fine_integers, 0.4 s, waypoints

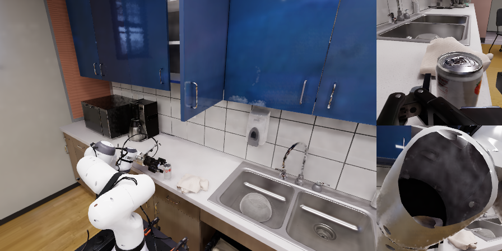R 512 269 81, 21 -97 -14, -98 -22 1, 83. Camera -327 -530 856, 75 55 -37, 59 -81 0
51202,26917,8102,14887,-11864,12777,8300

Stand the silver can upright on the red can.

52092,25480,7758,15143,-11793,12851,8360
